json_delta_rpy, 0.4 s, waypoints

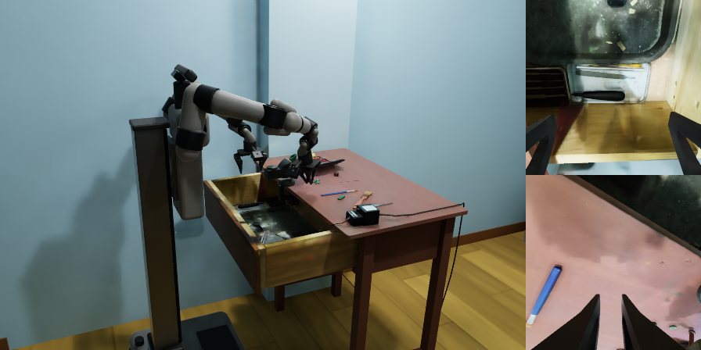R 470 -70 53, 24 8 -97, -49 87 -5, 17. L 309 179 43, 2 0 -100, -100 2 -2, 89. Camera -359 -1634 722, 35 87 -34, 93 -37 0

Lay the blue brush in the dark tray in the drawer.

{"right": {"position": {"x": 104.8, "y": -44.0, "z": -2.8}, "rotation": {"roll": 2.4, "pitch": -0.4, "yaw": -28.4}, "grip": 0.20}}
